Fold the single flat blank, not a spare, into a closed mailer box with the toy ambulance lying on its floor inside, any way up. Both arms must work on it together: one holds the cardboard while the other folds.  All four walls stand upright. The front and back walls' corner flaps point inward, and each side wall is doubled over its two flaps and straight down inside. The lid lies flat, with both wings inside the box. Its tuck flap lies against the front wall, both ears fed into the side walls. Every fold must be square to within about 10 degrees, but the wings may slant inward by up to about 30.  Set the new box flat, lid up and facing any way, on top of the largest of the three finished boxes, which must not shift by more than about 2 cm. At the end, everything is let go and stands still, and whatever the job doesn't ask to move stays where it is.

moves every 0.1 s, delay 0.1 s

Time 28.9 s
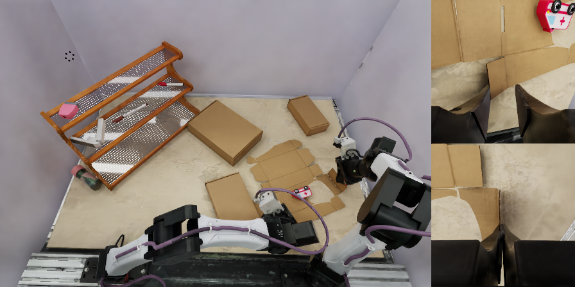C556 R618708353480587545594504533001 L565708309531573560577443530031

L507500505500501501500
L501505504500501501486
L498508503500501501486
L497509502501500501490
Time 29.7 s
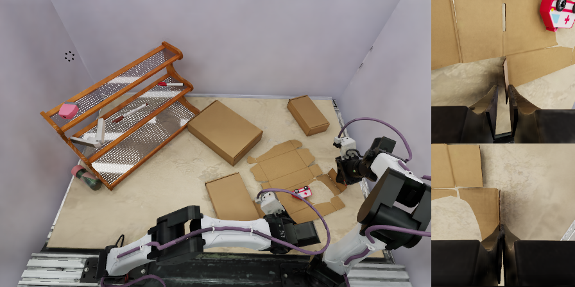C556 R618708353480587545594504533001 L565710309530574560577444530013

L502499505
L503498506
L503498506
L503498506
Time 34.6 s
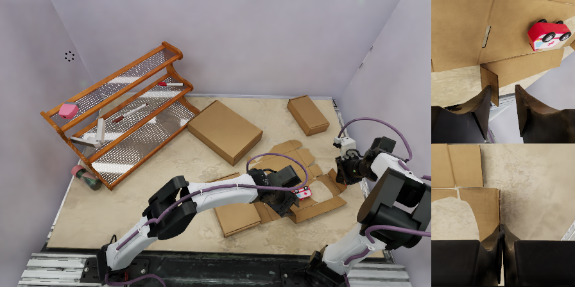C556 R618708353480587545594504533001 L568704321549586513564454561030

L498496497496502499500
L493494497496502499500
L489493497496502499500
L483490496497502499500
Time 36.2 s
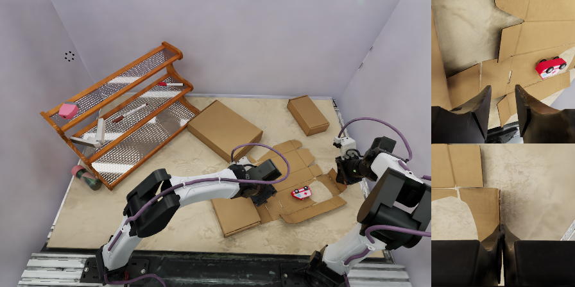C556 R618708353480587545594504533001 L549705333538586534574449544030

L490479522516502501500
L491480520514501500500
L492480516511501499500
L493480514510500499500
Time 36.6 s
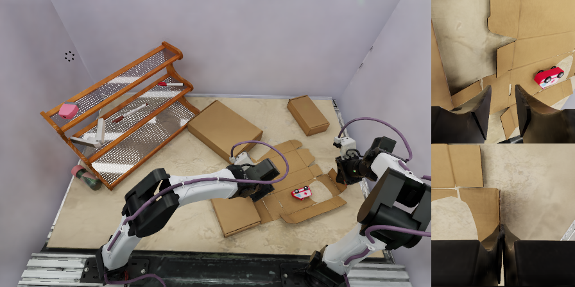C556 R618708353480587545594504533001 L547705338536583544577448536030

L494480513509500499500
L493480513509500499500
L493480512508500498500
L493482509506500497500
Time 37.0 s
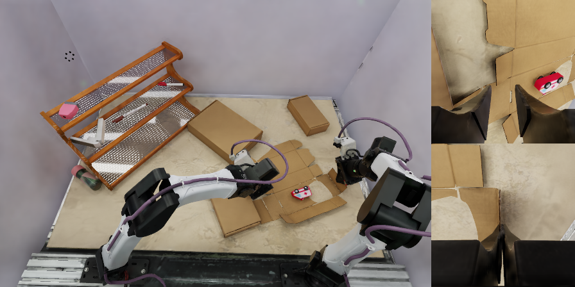C556 R618708353480587545594504533001 L546705341535581548579447532030

L495481506504500497500
L497480504503500496500
L499479503503500496500
L499479503503499496500
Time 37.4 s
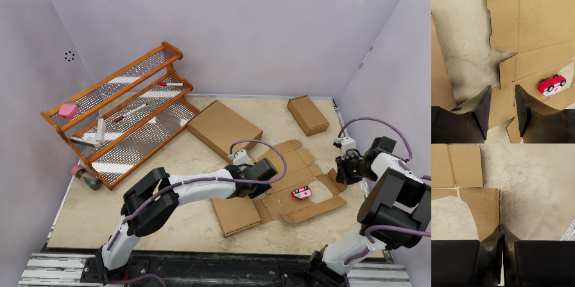C556 R618708353480587545594504533001 L545706342534580550580448530030

L499479503503499496500
L499479503503499496500
L499481503502499496500
L499487502502500497500
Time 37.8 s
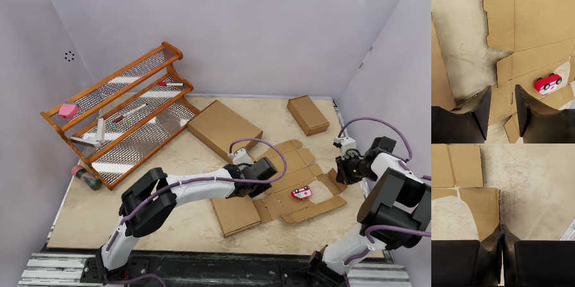C556 R618708353480587545594504533001 L545704342534579551579446530030

L499497502
L498505500
L498508499
L499506499
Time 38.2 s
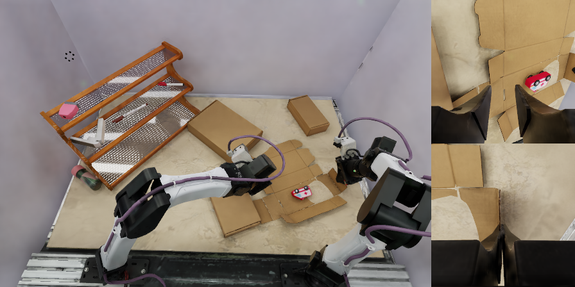C556 R618708353481587545594504533001 L544699343537577552577443529030

L500505500
L500505500
L500504500
L500504500
L501504500
L501504500
L502506500
L503509501
L504516503500500500500
L505522504
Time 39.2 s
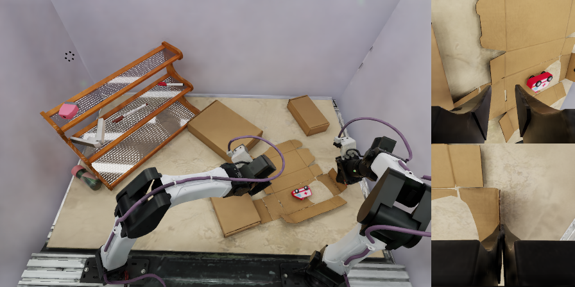C556 R618708353481587545594504533001 L544700343537577552577443529030

L505525504
L503527504
L503524502
L503520502499500500500
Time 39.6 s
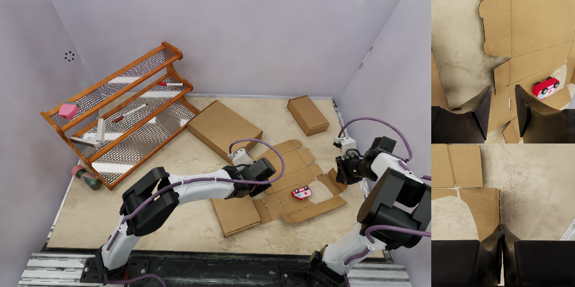C556 R618708353481587545594504533001 L546705344537577553577443529030

L505515502
L507512502
L509508502499500501500
L512502503
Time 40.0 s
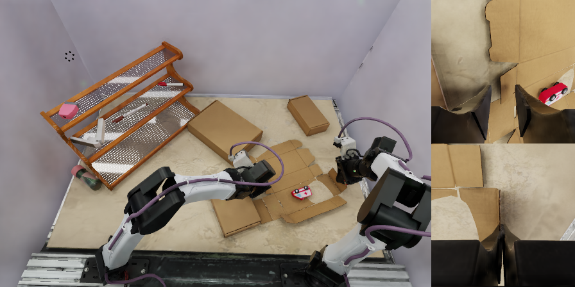C556 R618708353481587545594504533001 L546710345536577552577444529030

L512498503
L510495501
L509493501
L510492501
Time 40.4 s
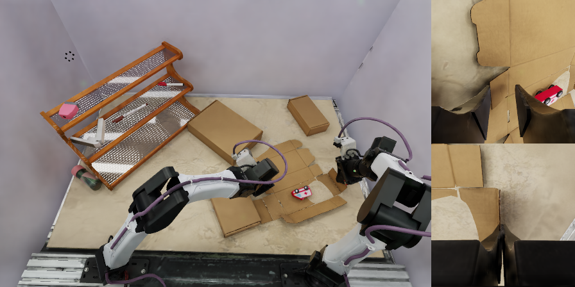C556 R618708353481587545594504533001 L550710347537576553577443529030

L510495500
L510497499498500502500
L509500498498500502500
L509501498498500502500
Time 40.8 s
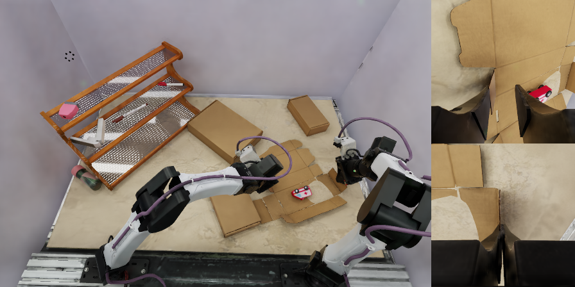C556 R618708353481587545594504533001 L553707348538576553576442529030

L508502498
L509502498
L509501498
L507501497
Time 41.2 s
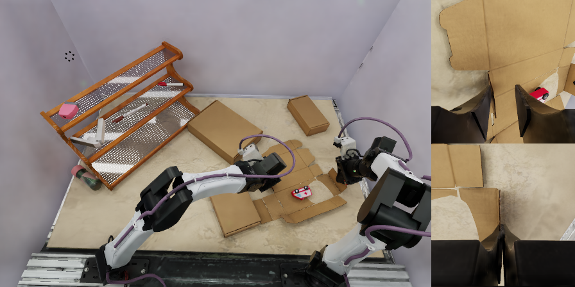C556 R618708353481587545594504533001 L555707349537576553577443529030

L505501497
L503501496
L503501495
L503501495
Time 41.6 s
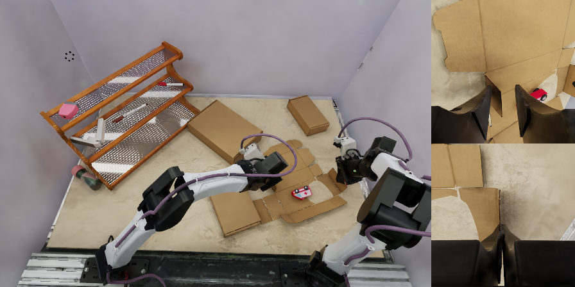C556 R618708353481587545594504533001 L556707350537577553577443529030

L503501495
L502501496
L502501496
L502501496
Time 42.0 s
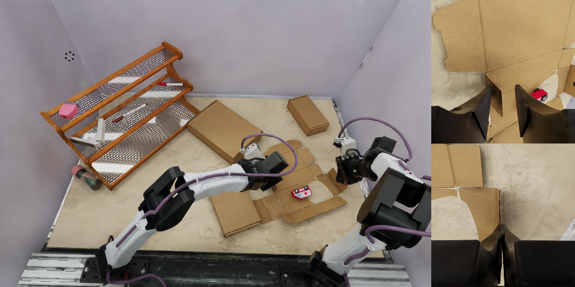C556 R618708353481587545594504533001 L556707350536577552578444529030

L502500497
hold
hold
hold
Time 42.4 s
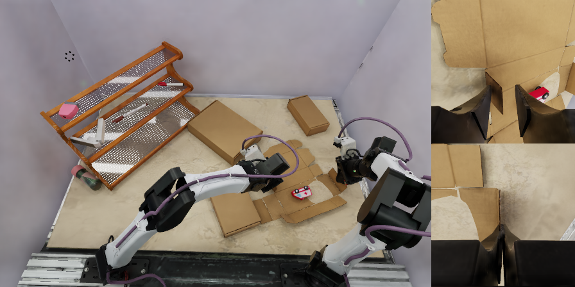C556 R618708353481587545594504533001 L556707349536578552578444530030

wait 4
L498497501
L496495500
L492490498
L488485496
R503500501500500498499 L484479492
R505500502500500497499 L483470490
R511500505501500493499 L484460484
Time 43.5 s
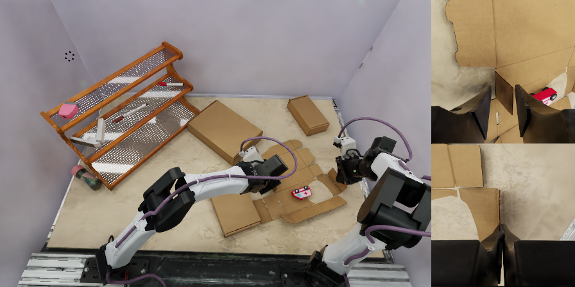C556 R618708353481587545594504533001 L554709347534579551579447530030

R517499507502501490499 L486456478502499497500
R522499509503500487499 L485466467501498500500
R524499510503500486499 L486477461501498503500
R520499508502500488499 L487488467500498504500
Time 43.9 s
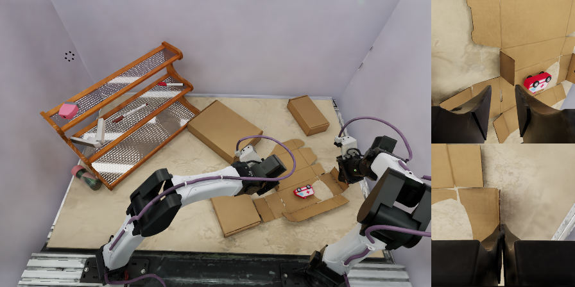C556 R620707354484587546595500533001 L551700343535578552578445530030

R517500506501500490499 L485494472500498504500
R513501505500500492499 L484495479500497504500
R511501504500500493499 L484493480500498503500
R510502504500501494499 L487488483
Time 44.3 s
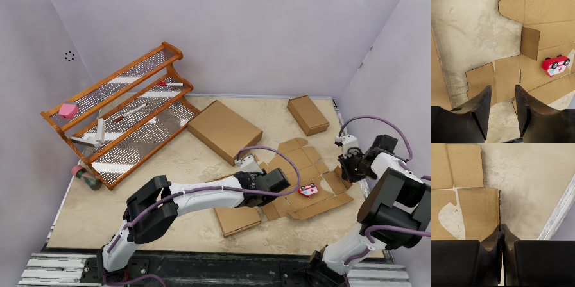C556 R624707356491587548594492533001 L548701333530580552581449531030

R509502504500501494499 L490487483501499501500
R508502503500500495499 L491487487
R507503502500500496499 L491489490
R505504502499500497499 L490490490
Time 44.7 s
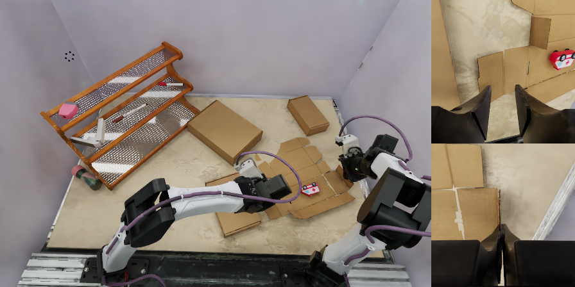C556 R626707356493587549594489532001 L547700329529580552581451531030

R504505501499500497499 L490490489500499501500
R504506501 L491489488
R503505501 L493488490
R502505500 L494487493
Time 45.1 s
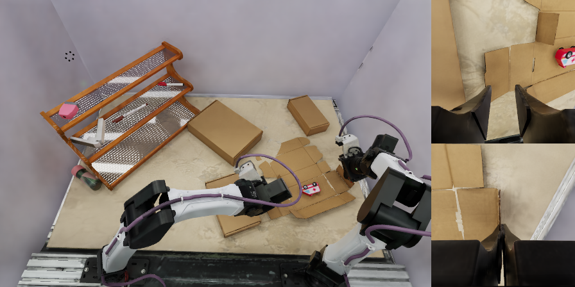C556 R626707357494587549594488532001 L547701326527581552582452532030

R502505499 L493487496
R501505499 L493487497
R501505499 L494487498
R500504498 L494487498
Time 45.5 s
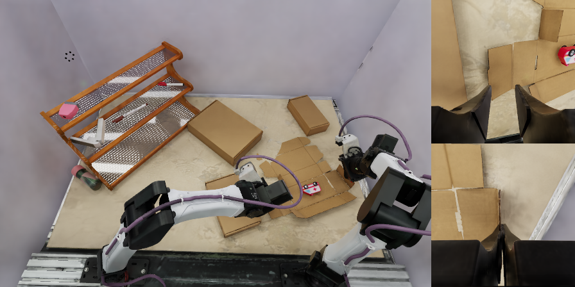C556 R627707357495587549594487532001 L546701326527581552582452532030

R500503498 L495488498
R500503498 L496493498
R499502498 L497500498
R499502498 L498506498
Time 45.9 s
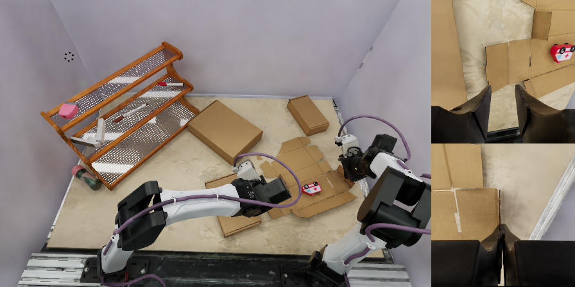C556 R627707357496587548593486533001 L545696325529580553581450532030

R499502498 L498506499
R499502498 L500504500
R499502498 L501504500
R499502498 L501503500
R499502498 L501503500
R499502498 L501503500
R499502498 L501503500
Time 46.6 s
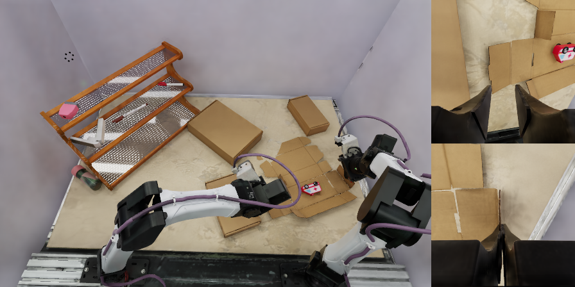C556 R627707357496587549593486533001 L545697325528580553581451532030

R499501498 L501503500
R498501498 L501503500
R498501498 L501503500
R498501498 L501503500
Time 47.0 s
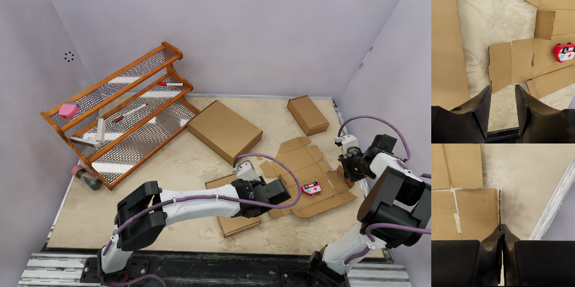C556 R627708357496587549593486533001 L545697325528580553581451532030

R499501498 L501503500
L501503500
L501502500
hold
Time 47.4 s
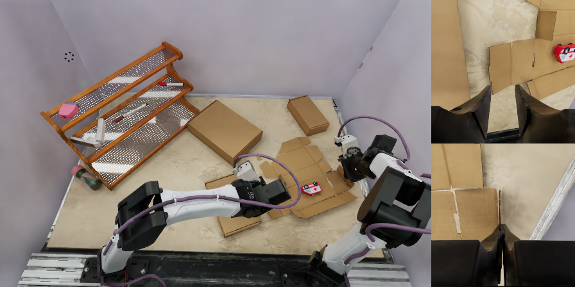C556 R627708357496587548593486533001 L545697325527580553581451532030

hold
L501498501
L501498500
L501502501500501500500
L502505501500501501500
L503512501499501503500
L504519501498501504500
L506521502498501504500
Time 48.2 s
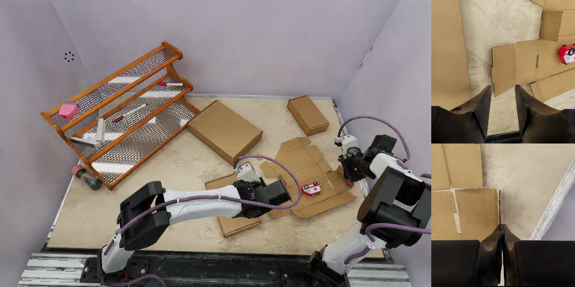C556 R627708357496587548593486533001 L545700325526581552582453532030

L505521501498501504500
L506517502
L507514503
L507511503
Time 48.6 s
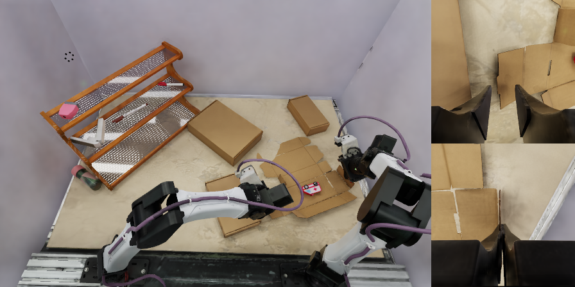C556 R627708357496587548593486533001 L546707325523583551584457533030

L508509503
L509504503
L508500503
L506501503
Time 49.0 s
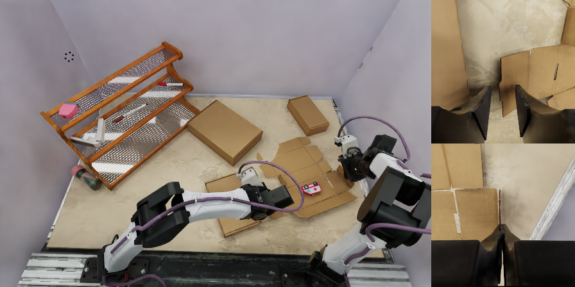C556 R627708357496587548593486533001 L547711326521583551585458533030

L504501502
L506500503
L508500504499501500500
L510498504
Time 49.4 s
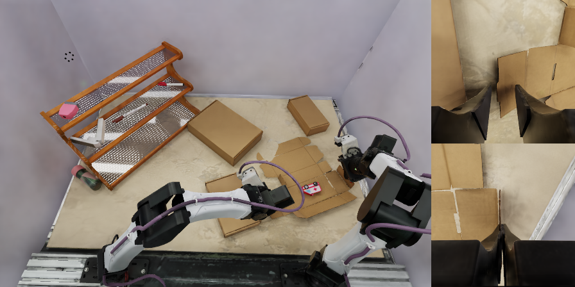C556 R627708357496587548593486533001 L548711326522583551584457533030

L509497504
L505494503
L504492503
L506489504
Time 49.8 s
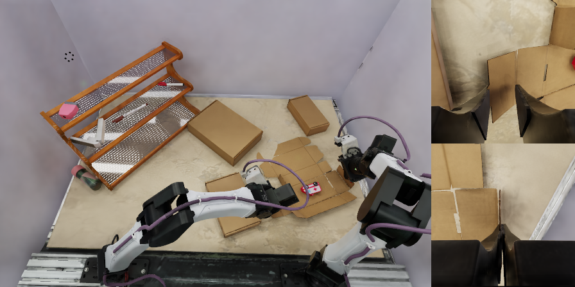C556 R627708357496587548593486533001 L552710327523583551584457533030

L508488505500501501500
L509488507504499498500
L507489507507497496500
L503492505512495494500
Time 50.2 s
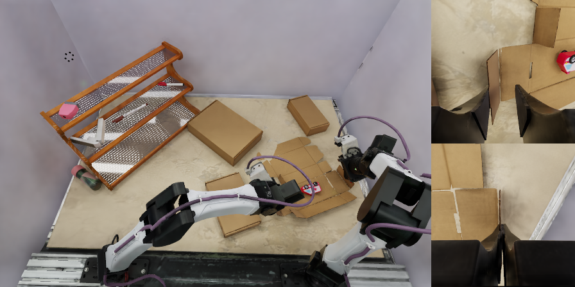C556 R627708357496587548593486533001 L555706328524582552583455532030

L503492503516493491500
L499493500514494492500
L501483501511496491500
L500481504507497492484
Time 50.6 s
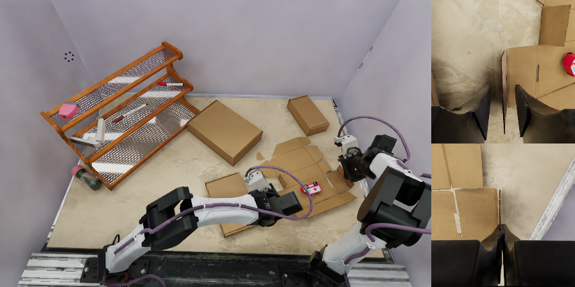C556 R627708357496587548593486533001 L555710327524575561581450530030

L497483505505498494484
L497484504504498495488
L497482503503499495485
L495484502503499496486
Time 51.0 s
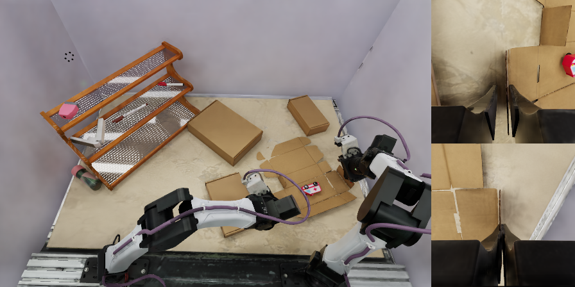C556 R627708357496588548593486533001 L554711327525573563580447530012

L494484501502499496492
L492487500
L492487500
L492486500
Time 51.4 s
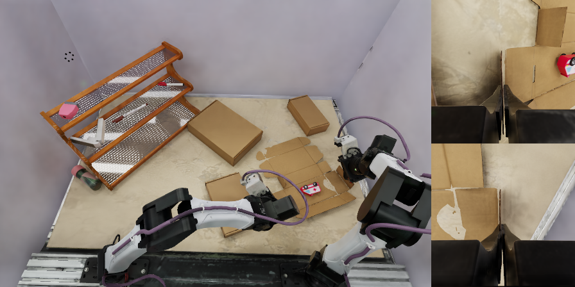C556 R627708357496588548593487533001 L554711327527572564577444530001

L492486500
L492486500
L492486500
L492488500
